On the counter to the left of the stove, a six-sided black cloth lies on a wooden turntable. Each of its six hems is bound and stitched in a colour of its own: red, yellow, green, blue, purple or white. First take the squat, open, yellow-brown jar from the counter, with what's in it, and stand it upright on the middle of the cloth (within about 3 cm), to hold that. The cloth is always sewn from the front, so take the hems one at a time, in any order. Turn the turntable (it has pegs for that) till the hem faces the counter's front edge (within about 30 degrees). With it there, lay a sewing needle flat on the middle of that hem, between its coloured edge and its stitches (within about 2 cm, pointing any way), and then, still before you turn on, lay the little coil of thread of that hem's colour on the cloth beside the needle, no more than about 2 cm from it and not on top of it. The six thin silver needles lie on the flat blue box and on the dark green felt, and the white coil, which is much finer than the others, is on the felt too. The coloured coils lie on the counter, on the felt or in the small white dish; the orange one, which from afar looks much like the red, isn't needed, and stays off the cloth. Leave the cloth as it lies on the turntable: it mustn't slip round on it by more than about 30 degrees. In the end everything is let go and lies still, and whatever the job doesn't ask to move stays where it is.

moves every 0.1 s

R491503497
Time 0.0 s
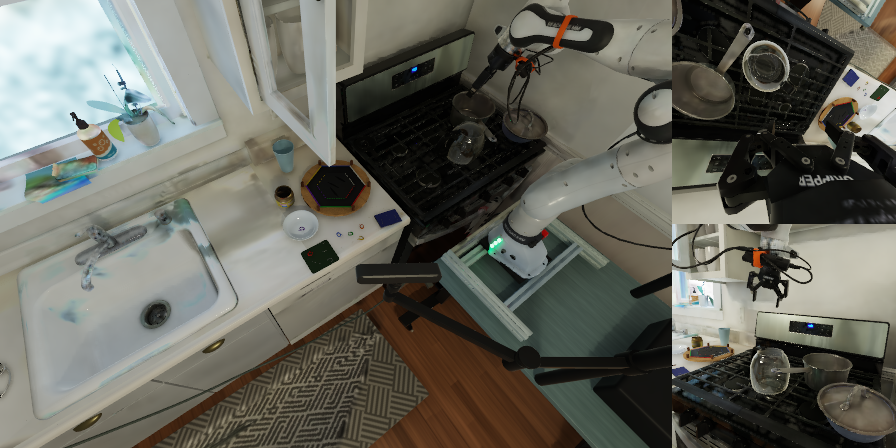C558 R621678503467595501440480423088e678601388

R482506493501499501500
R460513486502497501500
R441518480503496502500
R426523473503496503500
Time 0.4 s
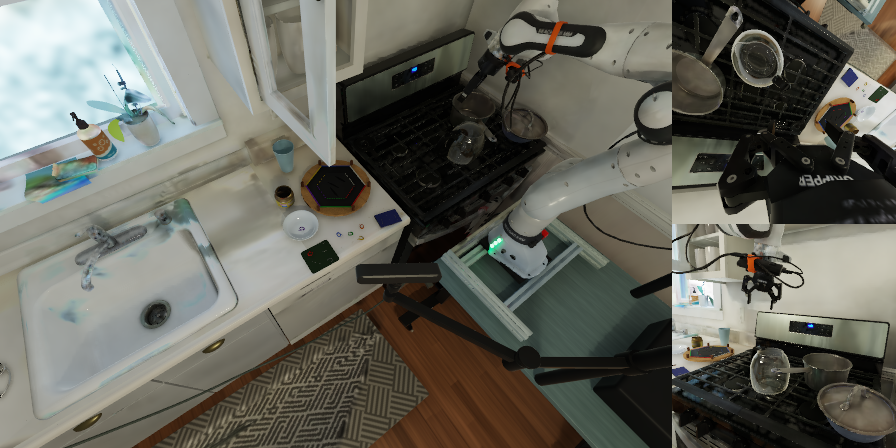C558 R611681500467594501443481420088e677601389

R419526470504496504500
R418527470504496504500
R419528470504496504500
R420527471504496503500
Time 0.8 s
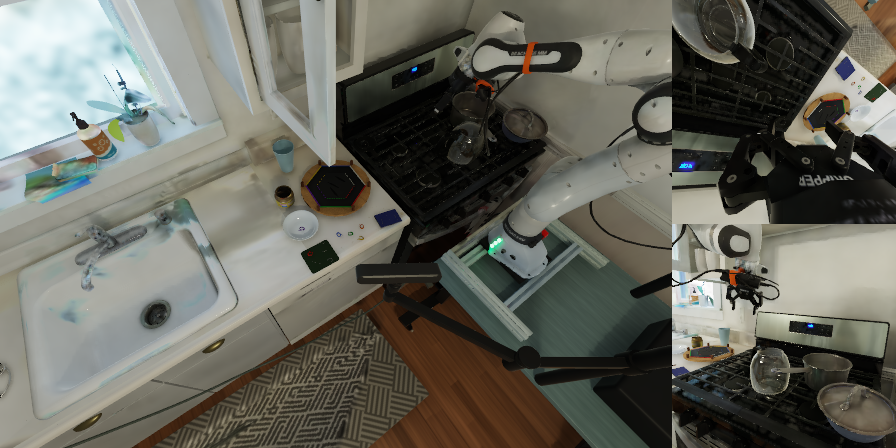C558 R589688492464593503448483416088e675600391

R420527472503496503500
R419527473503496503500
R418527474503496504500
R418528475504496504500
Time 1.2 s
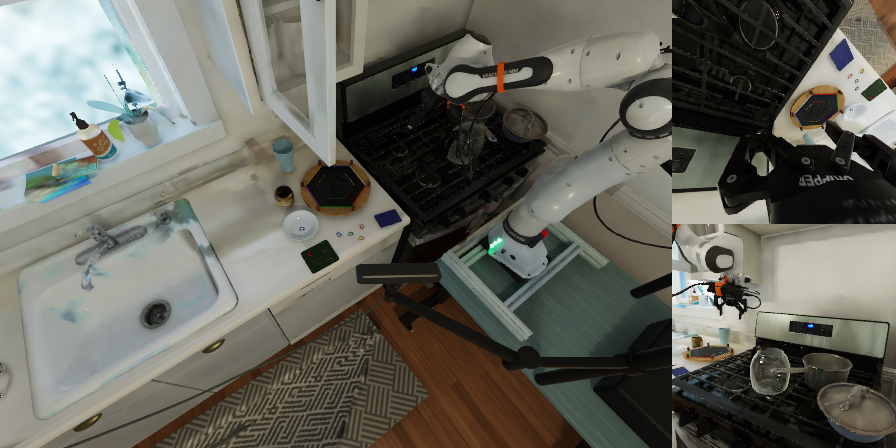C558 R562697481461592505455485412088e666599397

R417527476504496503500
R416526477503496503500
R415525478503497503500
R416524480503497503500
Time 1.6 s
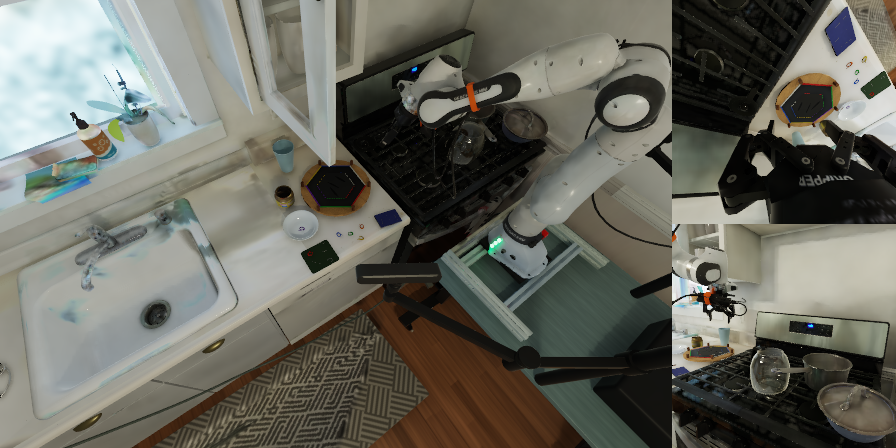C558 R539705472459591507460489409088e653600404

R417524480503497503500
R419524481503496503500
R420524482504496503500
R422524483504496502500
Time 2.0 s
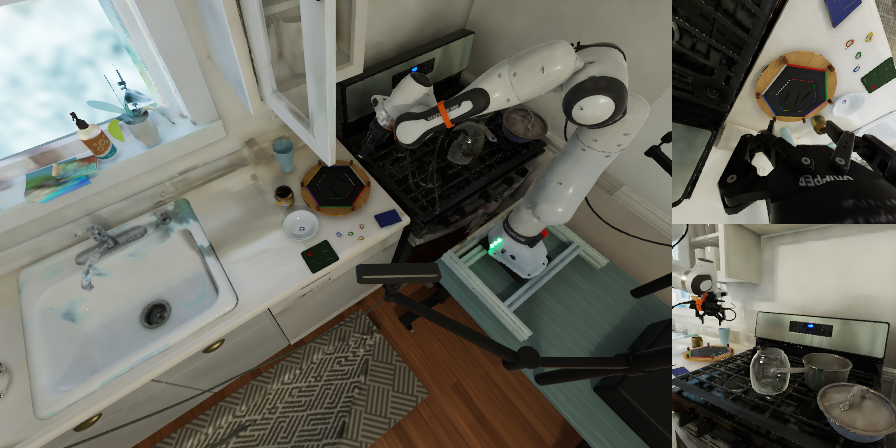C558 R517712464456589507465490407088e638604410

R422524484504497502500
R423523483504497502500
R423523484504497503500
R424522484504496503500
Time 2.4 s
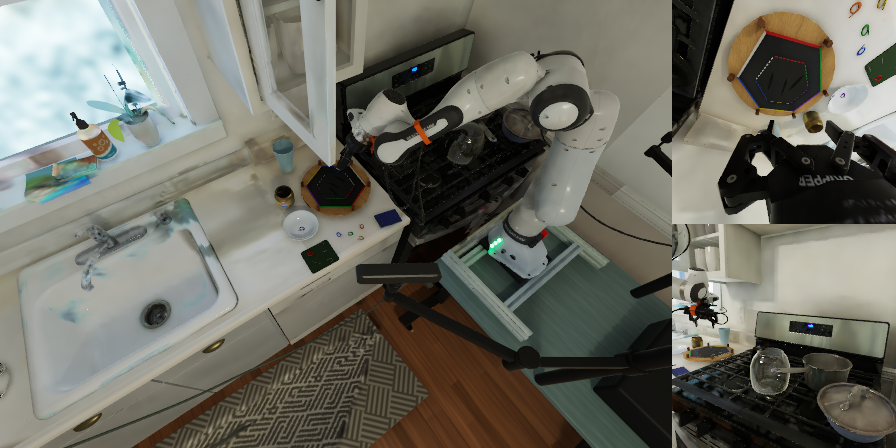C558 R497718456454588508470493405088e623611414

R425522485504497502500
R426522486505497502500
R427521487505497502500
R429521487505497502500
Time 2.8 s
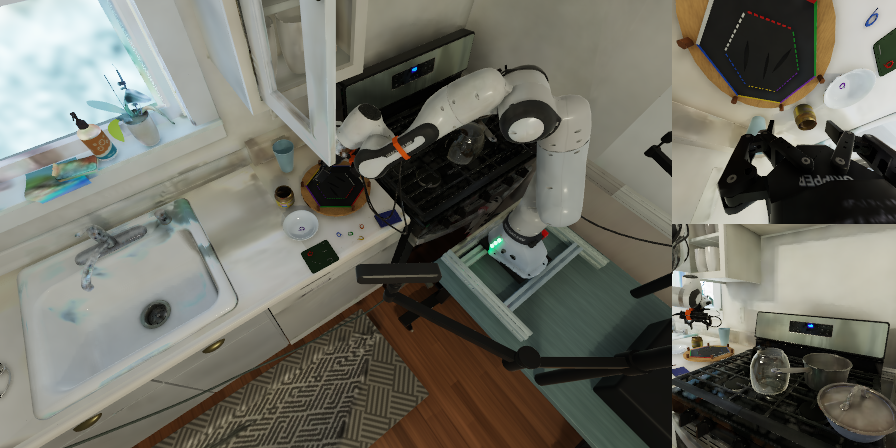C558 R478724450452587509474496404088e610621414

R430521487505497502500
R441517491504498502500
R451514494503498501500
R461511497503499500500
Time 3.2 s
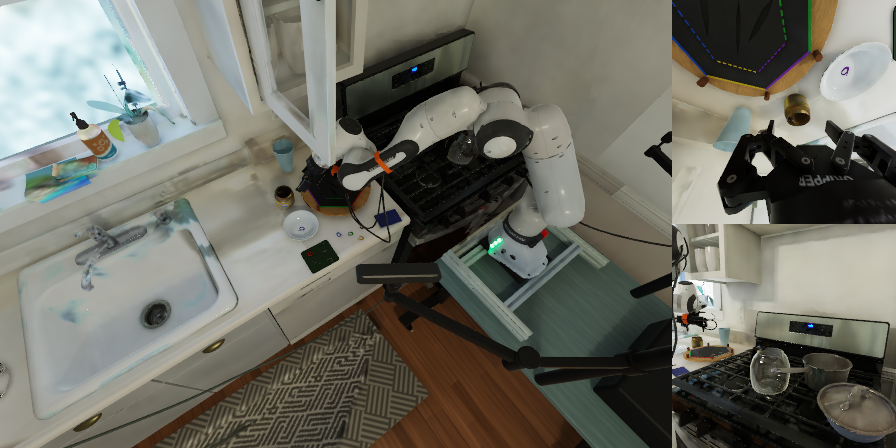C558 R462730445449585510477498403088e599631413

R467508499503499499500
R477505501
R485503502
R492502503
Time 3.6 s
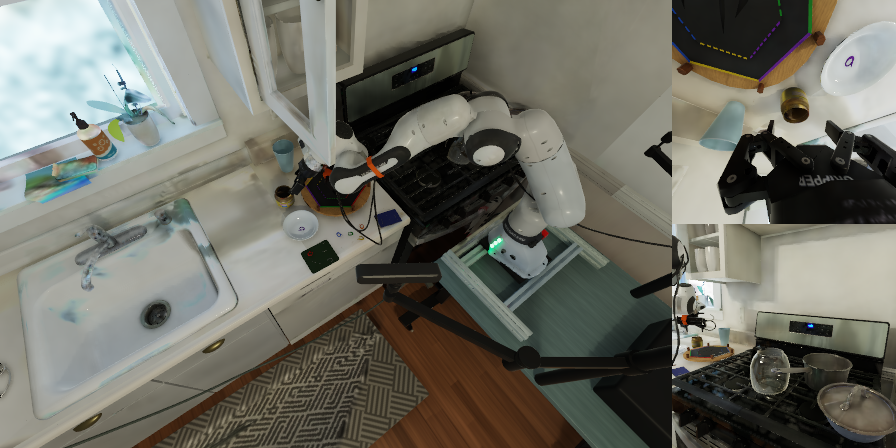C558 R456731444448585511479499402088e595636413

R496501504
R498500503
hold
hold
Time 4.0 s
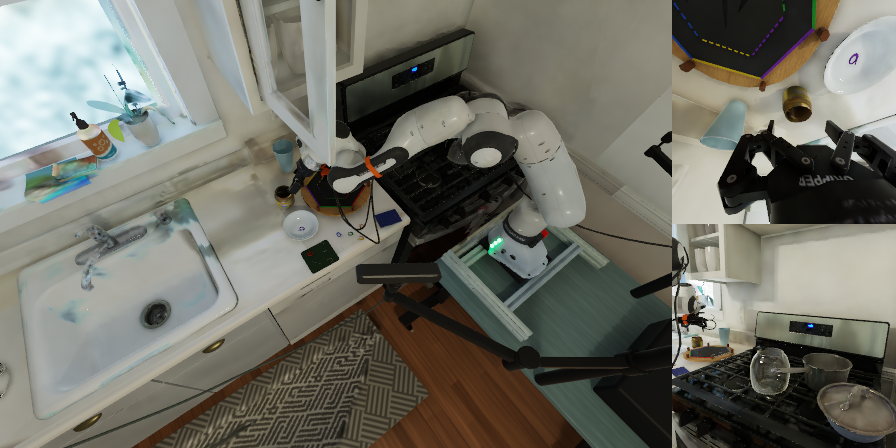C558 R455731445450586512478500402088e594638413

hold
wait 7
R499506498
R496512497
R493518496
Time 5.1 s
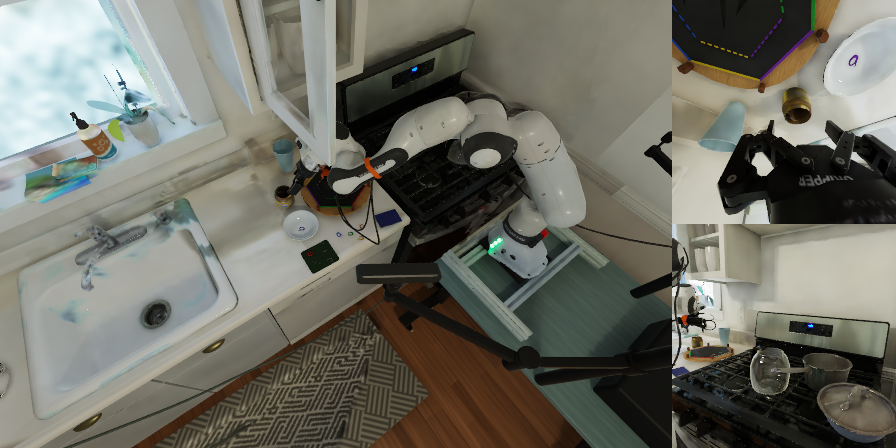C558 R455733445450586512478500402088e594639413

R489521496
R485521499
R483519501
R482518503
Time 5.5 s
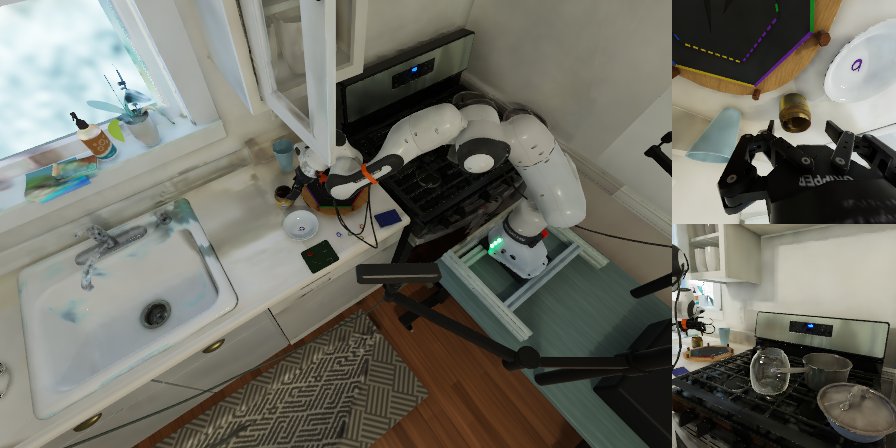C558 R454740444452587511478500402088e591643413

R481516504
R481516504
R481516504
R482516504
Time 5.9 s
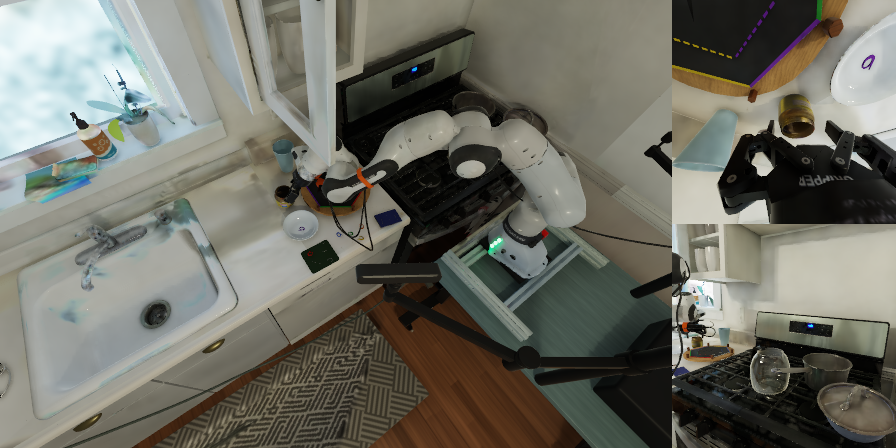C558 R451745444451586511478500402088e588649413

R483516504
R483515504
R483515504
R484514504
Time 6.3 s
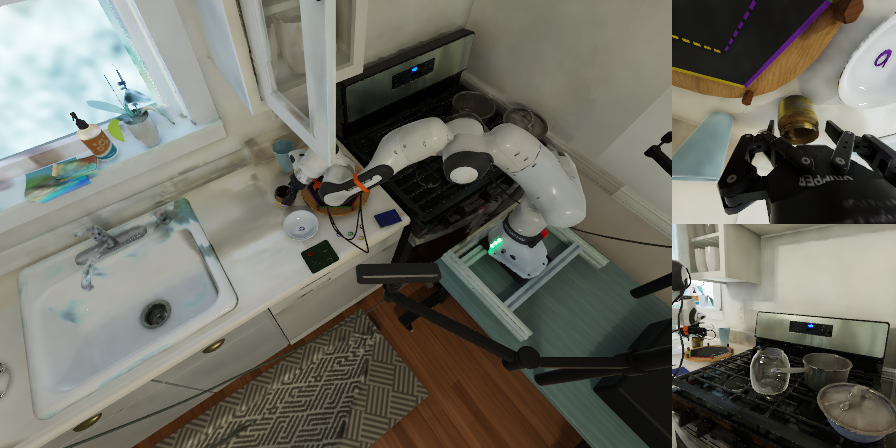C558 R448749445451586512478501402088e586655414

R485513504
R487511504
R489509503
R491506503
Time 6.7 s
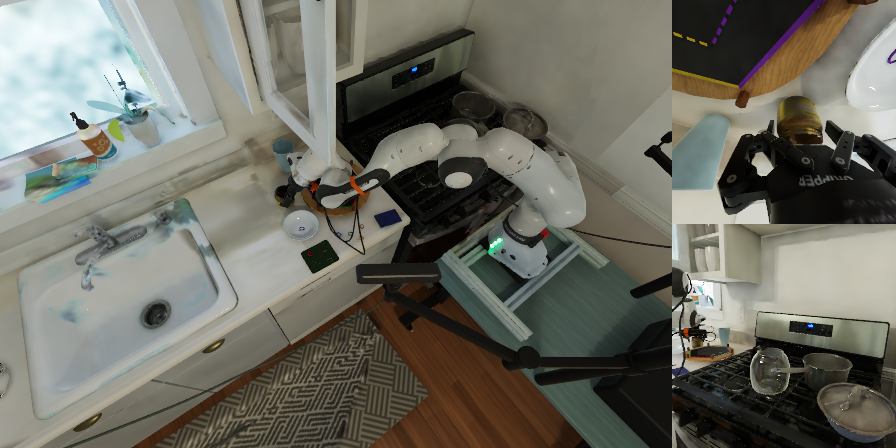C558 R445753445450586512478501402088e585660414

R493503503
R494501503500501501460
R495500502500501501460
R496500502500501501460
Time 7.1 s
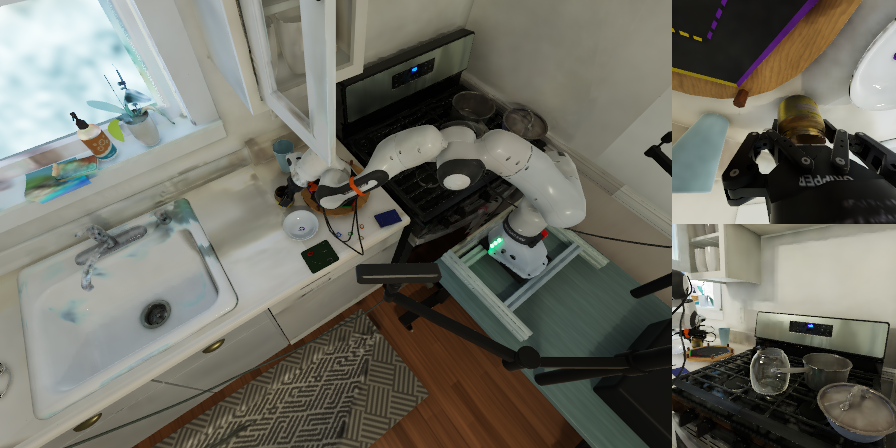C558 R444753446450586512478501402075e584662414

R497500501500500501460
R498501500500500500460
R499501500500500500460
R500501500499500500460
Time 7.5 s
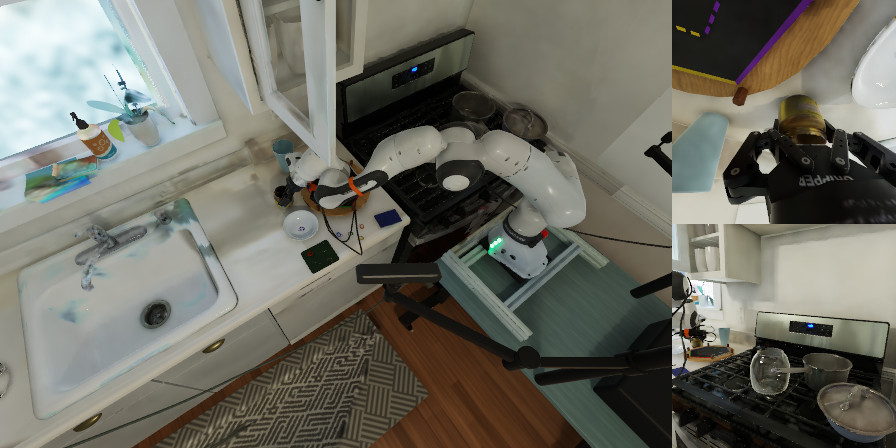C558 R443753446450585512478501403073e584663414

hold
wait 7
R501492500
R501484500
R501465499
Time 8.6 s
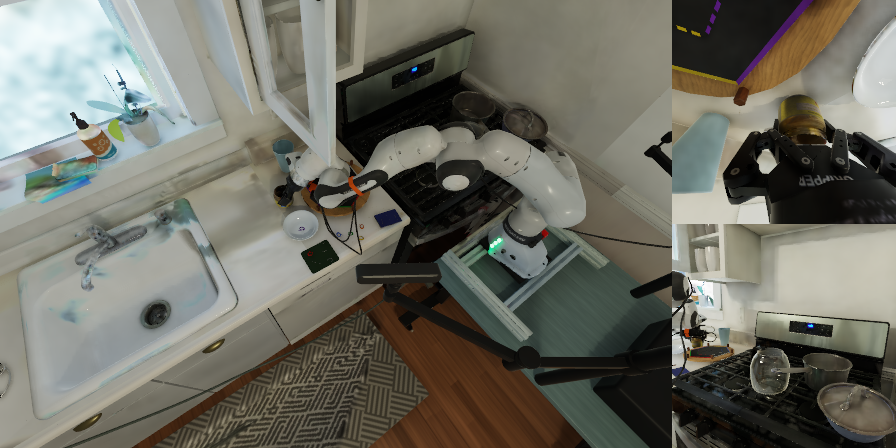C558 R443752446449585512477500403073e584662414

R501447498
R506438499
R513438500
R525452502
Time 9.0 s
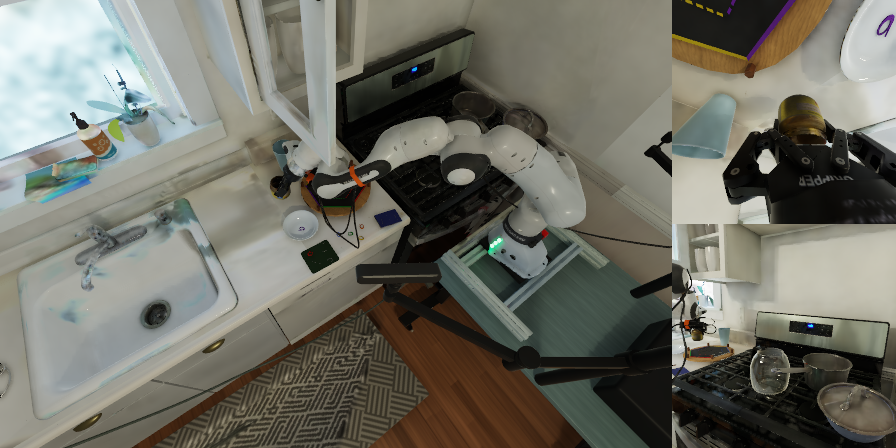C558 R442738447448585512477500403073e586655414

R536468504
R547483506
R553490508
R558492509
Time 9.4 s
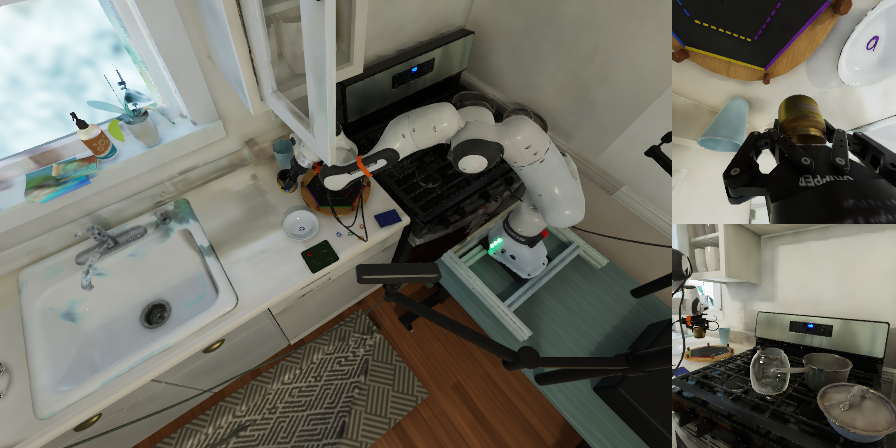C558 R451734451450586512476499403073e591644415

R561491509
R566490509
R568488509
R572487510501498501490
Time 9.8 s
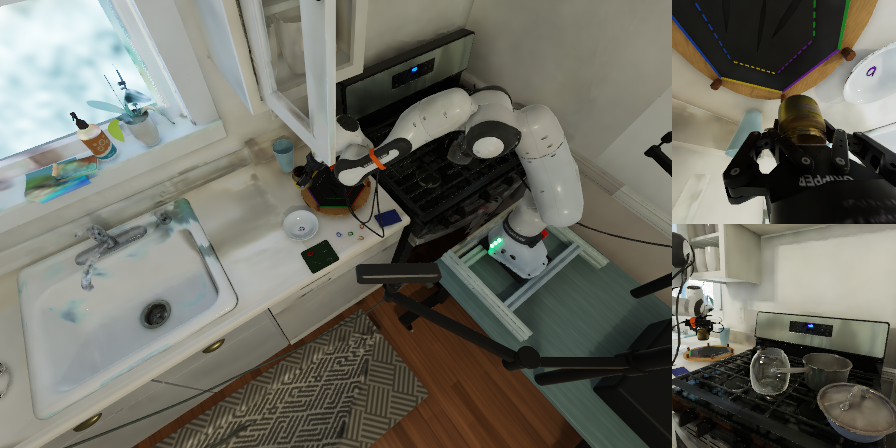C558 R465735456451586512476499403073e598634418

R575487511502498501490
R578488512502498501490
R580490512502497501490
R570501509502497501490
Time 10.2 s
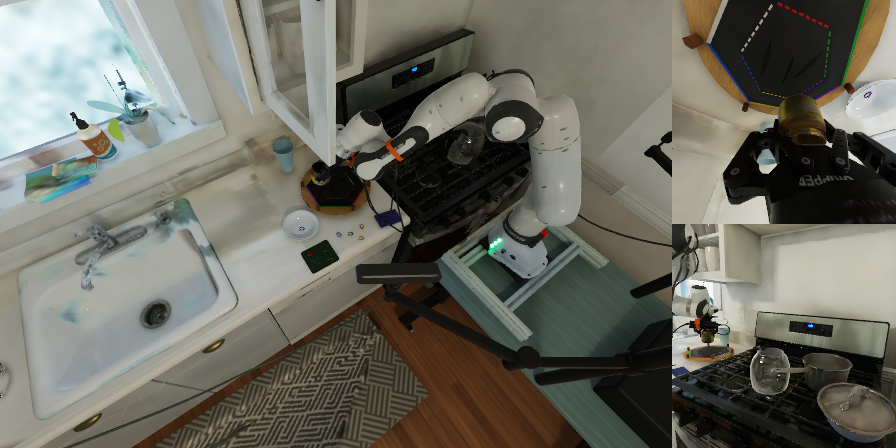C558 R484735462451586511476499403073e608625421

R559512506502498501490
R540516501502498502490
R524517497503498502490
R512511496503498502490
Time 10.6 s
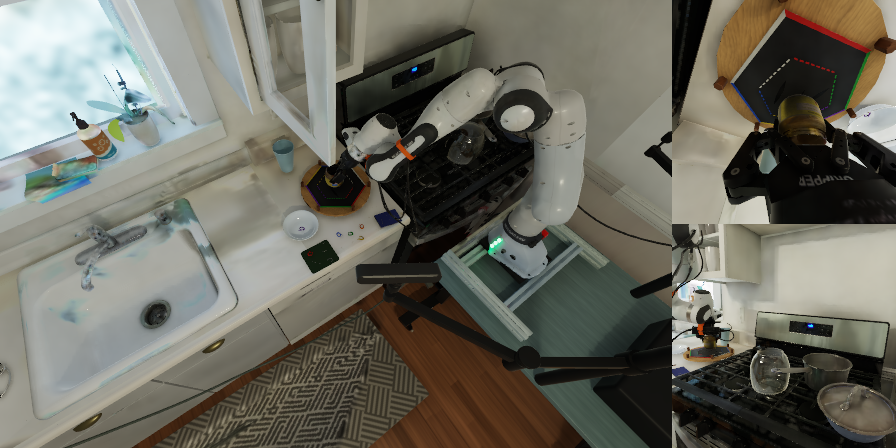C558 R495741463452587510476498403073e612622424

R505506497503498503490
R501500498503498503490
R500497500503498503490
R500495501502499503490
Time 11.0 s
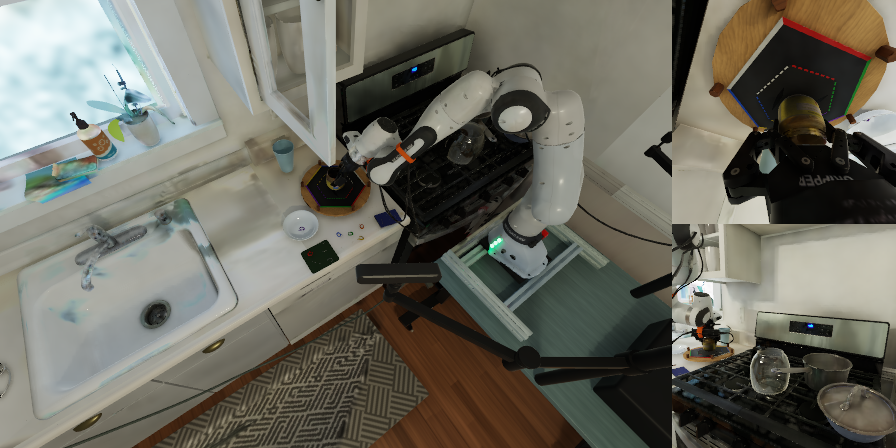C558 R496744462452587510477499403073e611623425

R500493502502499503490
R500493502503499503490
R501493502503499502490
R502495500502499502490
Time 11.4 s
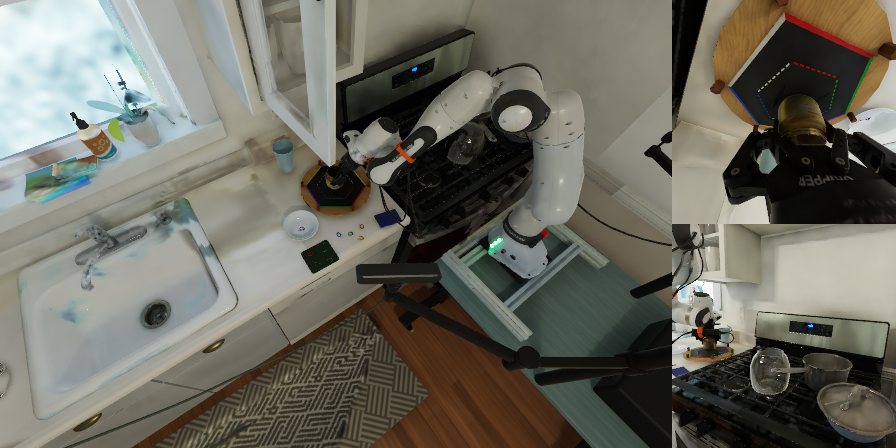C558 R496744463450586511477499403073e612623425

R503496499
R503497499
R502497499
R502497500
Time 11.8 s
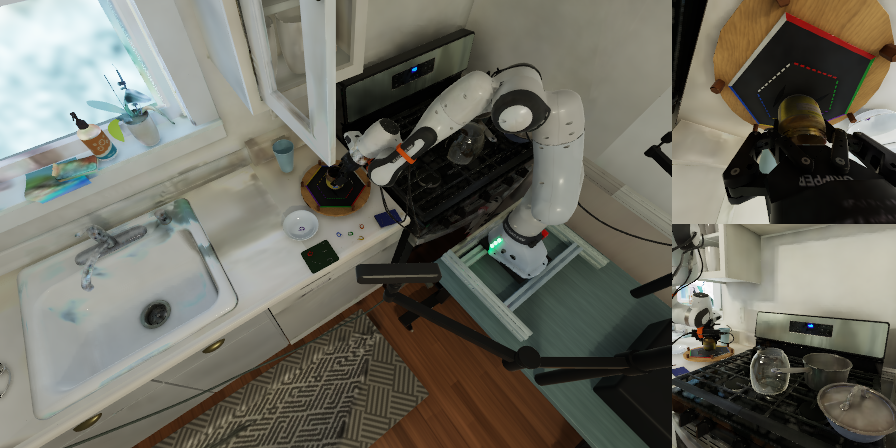C558 R496744463449585512478500403073e612622425

R502497500
R502497500
hold
hold
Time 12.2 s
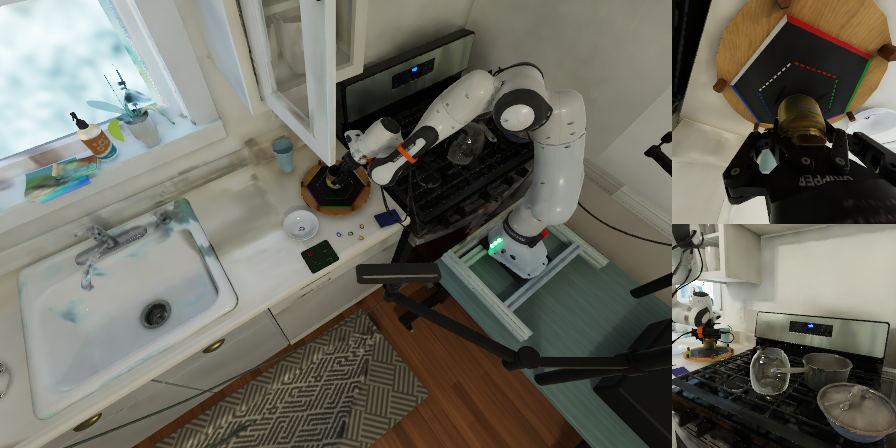C558 R496742463449585512477500403073e612622425

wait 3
R499505499
R499508499
R499511500
R498512500
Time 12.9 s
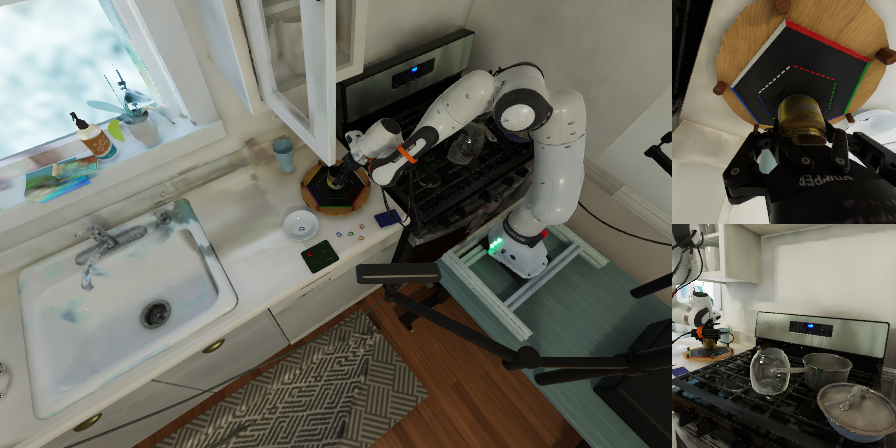C558 R497743462450586512478500403073e612622425

R497512501
R496512501
R495510502
R494508502
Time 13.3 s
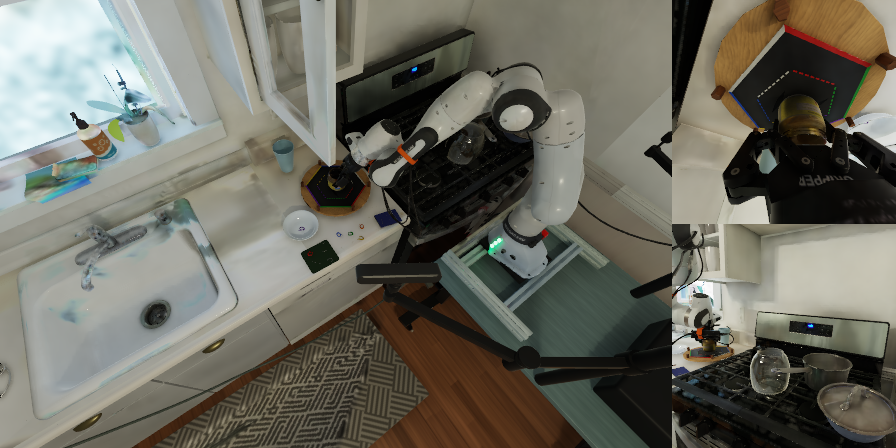C558 R498745462450586511478500403073e612622425

R494506502501500501515
R494505503501500501515
R493504503501500501515
R493504503501500501509
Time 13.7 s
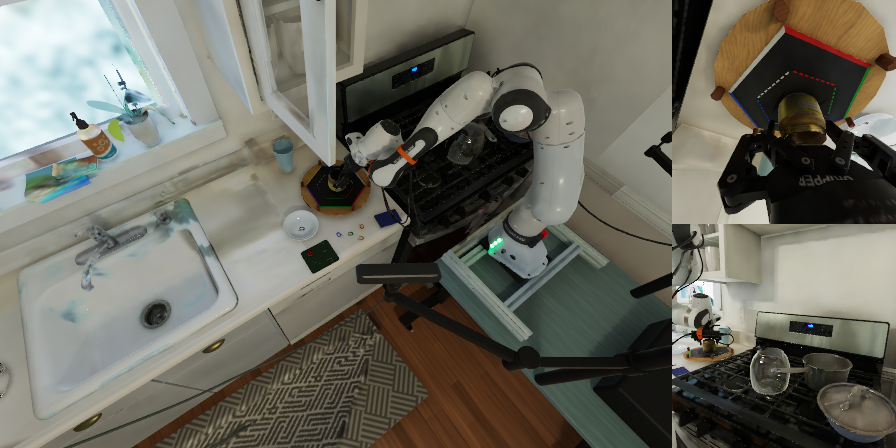C558 R498745462450586511478500403088e612622425

R497497502
R501491501
R510476498
R518462496
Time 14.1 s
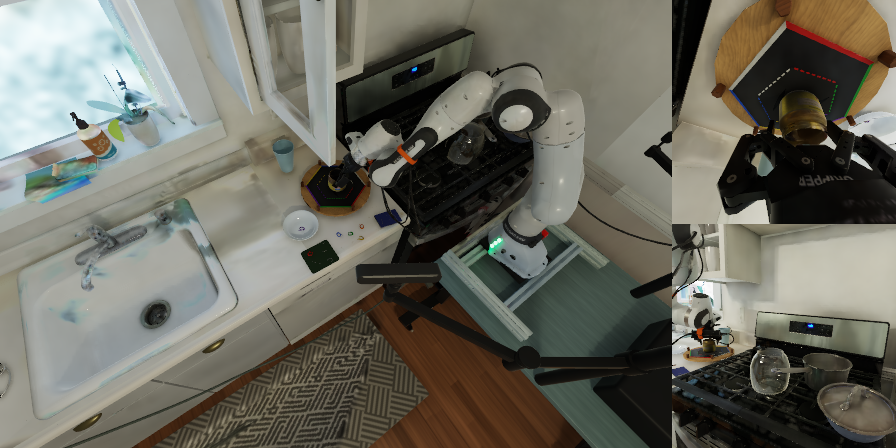C558 R497744462449585512478500403088e613621424

R531456489498503497500
R544455481495506494500
R561473461487517485486
R573490445481528477486
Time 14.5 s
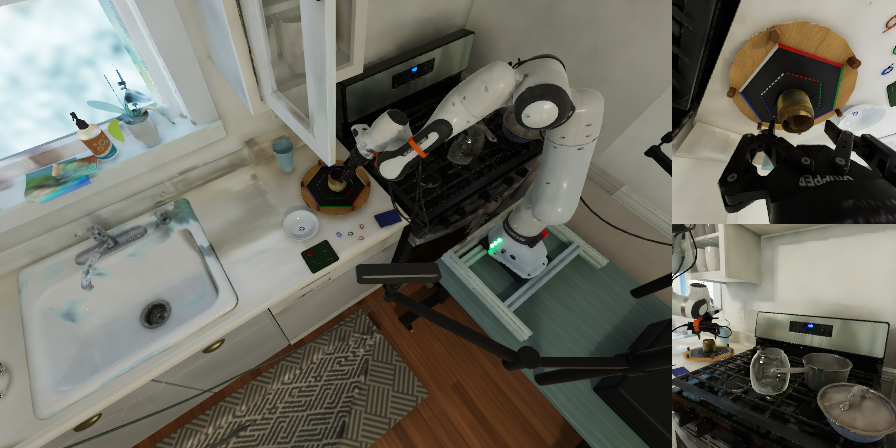C558 R506735458455589510470496405081e620614418

R562506435479538472470
R547515432481543470480
R523520445486542472466
R504523460490540474474
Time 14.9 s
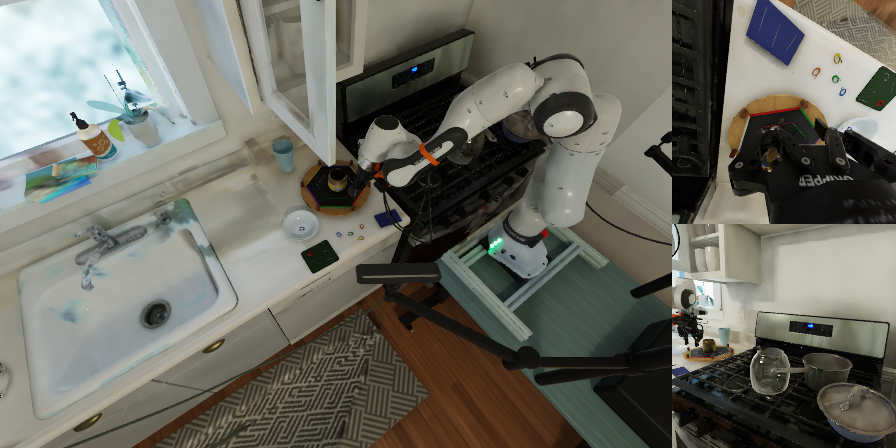C558 R518738436484599501435490425053e622610409

R493528479495531480478
R488533493499523484487
R491537503501515489500
R496537507502509492500
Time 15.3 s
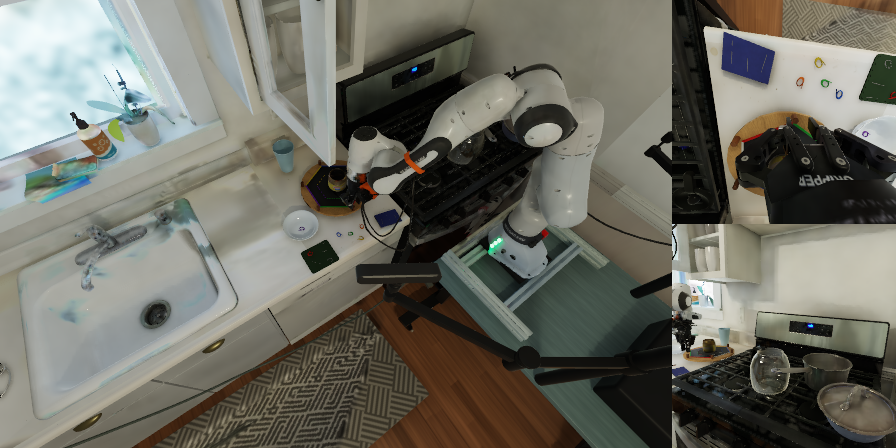C558 R515745430496600498421495439035e615615407

R501527509502505495500
R504517510502503496500
R511507515503500498500
R517501519503497499500
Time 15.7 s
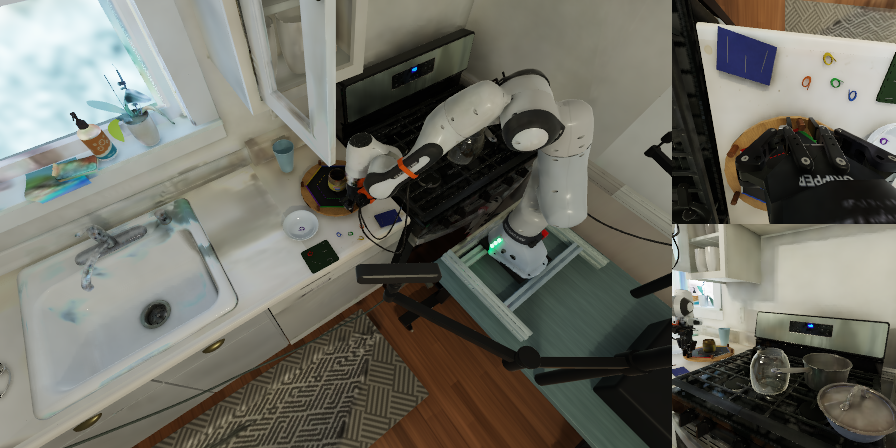C558 R516753432500600498419499441035e610619409

R528499529502491499500
R538498537502487499500
R540496539502487499500
R538494538502488500500
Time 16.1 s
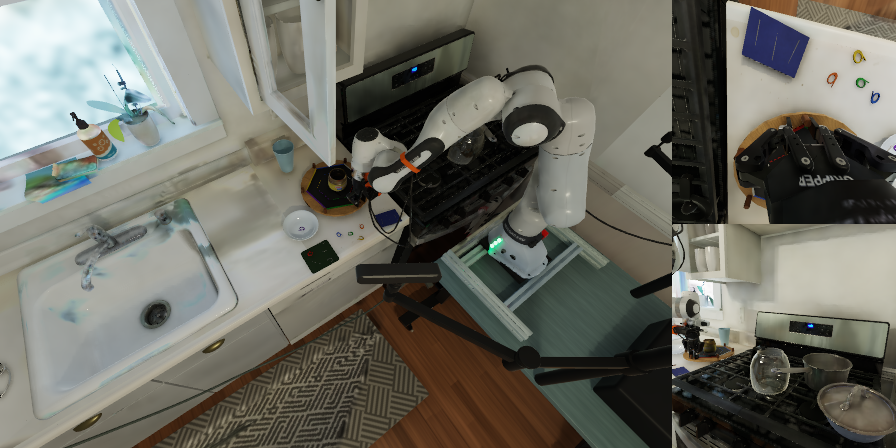C558 R522755439500600498426499433035e612618411

R531493530502490500500
R524494523502492500500
R518494513502495500500
R513494507502497499500
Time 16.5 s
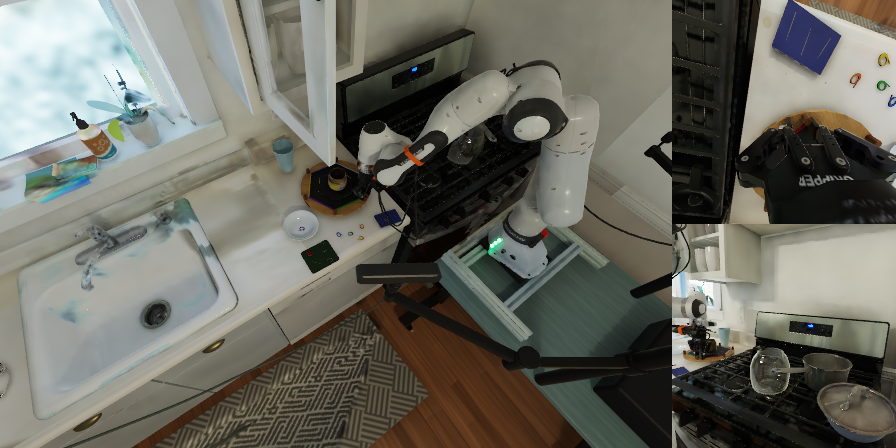C558 R527754447500600498431499427035e614616413

R510494503
R510494502
R510494502
R510495502
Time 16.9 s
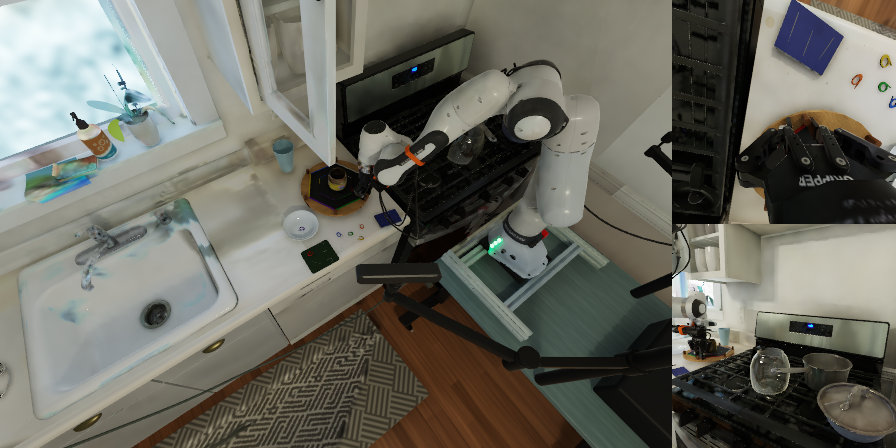C558 R528754448500600499433499426035e615616413

R509495501
R508496501
R505497501
R503499501
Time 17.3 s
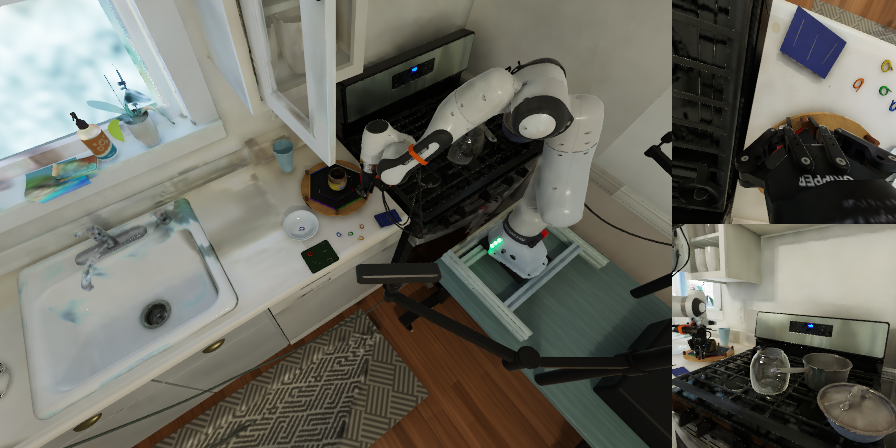C558 R530753448500600500433500426035e617615413

hold
hold
R499501499
R499501499
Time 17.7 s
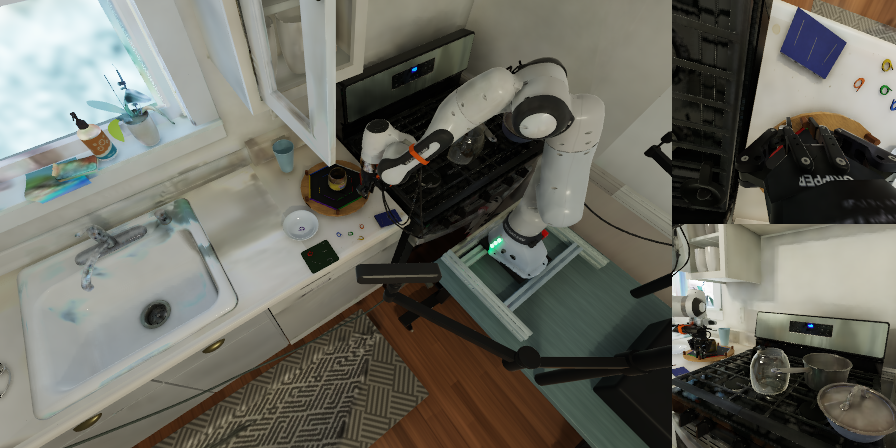C558 R530752448500600500432500426035e617614413

R499501499
R499501499
R498501499
R498501500
R498501500
R498501501
R498501501
R497496500
R496492499
R495484498
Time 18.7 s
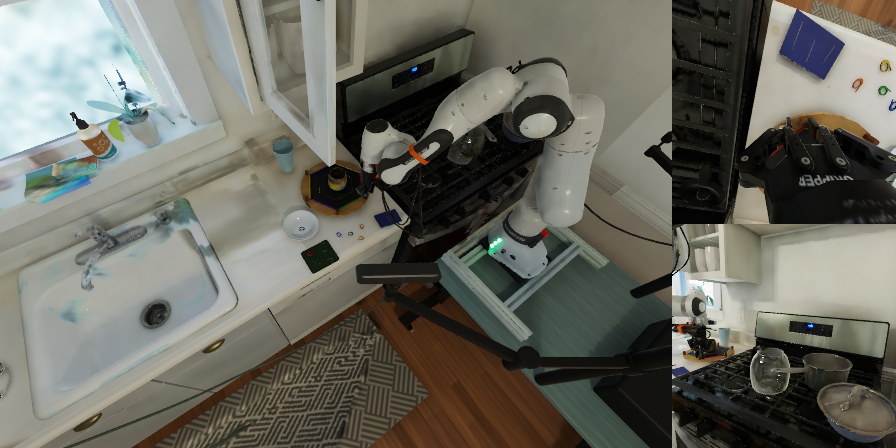C558 R530752448501600500432501426035e617614413

R495477497
R502472492500502501500
R509469488500503501500
R524474473500508500493
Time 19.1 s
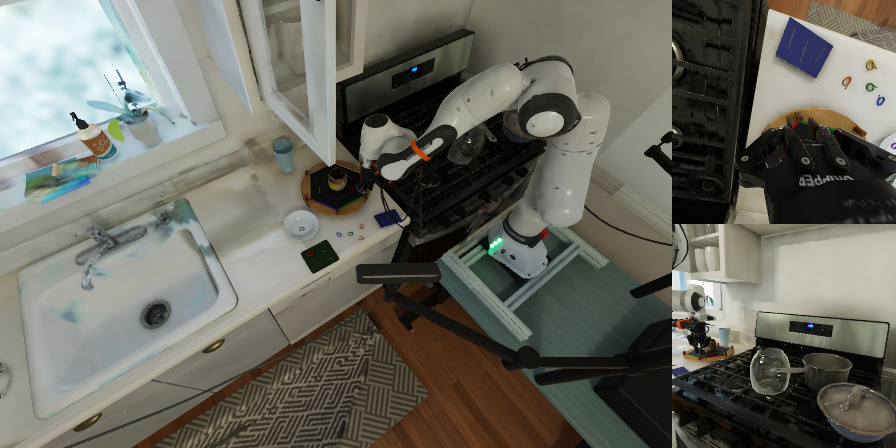C558 R529746446501600500430500428034e620612412

R538480460500512500493
R550494447501517500491
R558504440501521501500
R551518448501520502500
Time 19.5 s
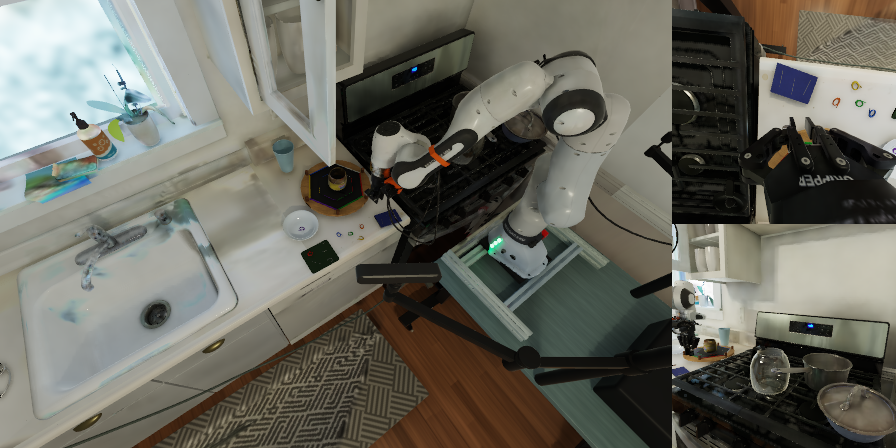C558 R541745433503600500419502441024e628607407

R543528458501518503500
R528528475501513503500
R516526488501509503500
R506519496501505503500
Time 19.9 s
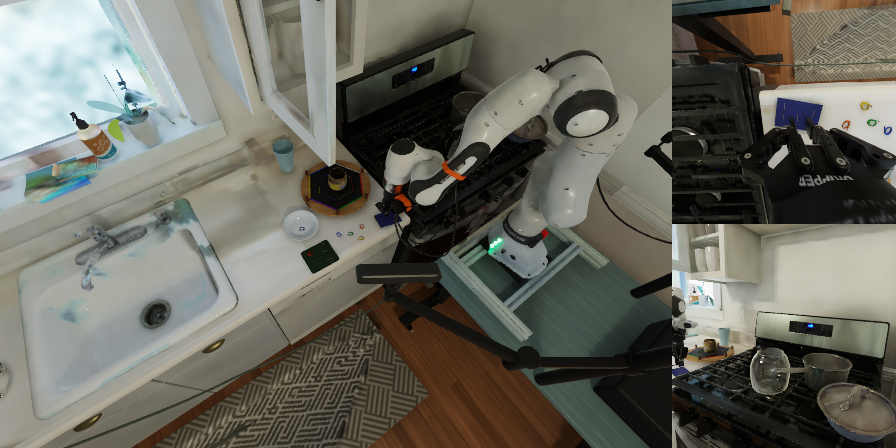C558 R550753424503600499412503452024e631606405

R500515499501503503500
R497512500501501503500
R496510500501501503500
R497509500
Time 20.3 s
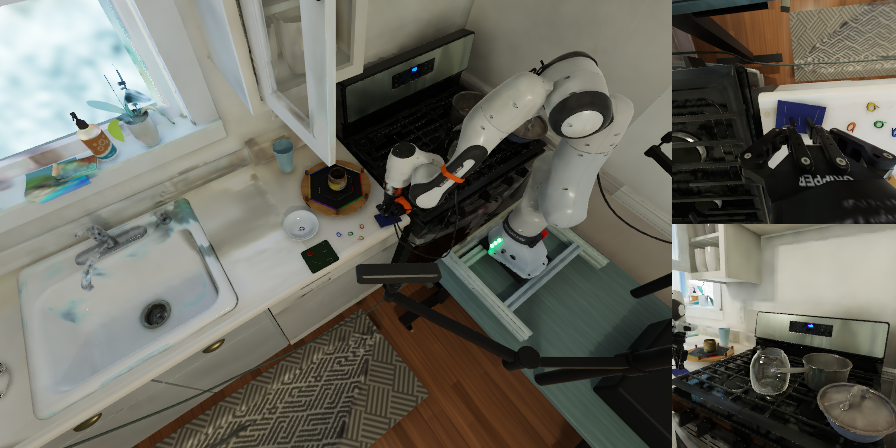C558 R551755424503600500411502454024e629607405

R497508500
R497508500
R497508499
R497508499
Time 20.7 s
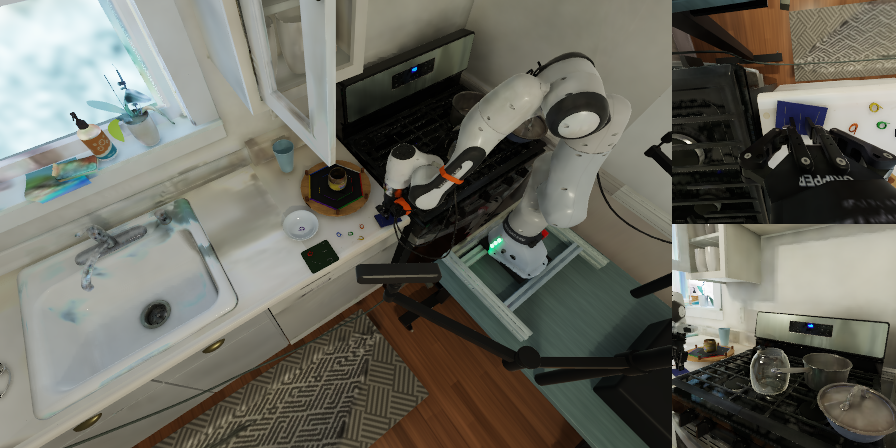C558 R551757424503600500411502454024e627607406

R497508499
R497508499
R497509499
R497507499
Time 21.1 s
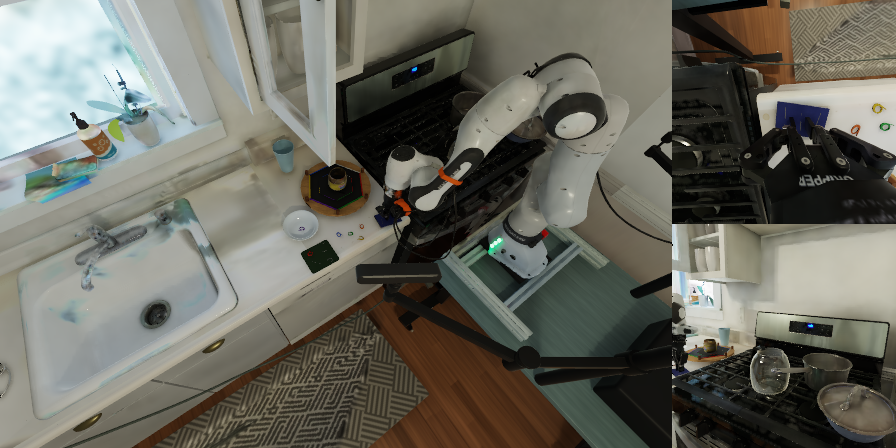C558 R551758424503600500411502454024e626608406

R497506499
R497504499
R496503499
R497503499
R497503499
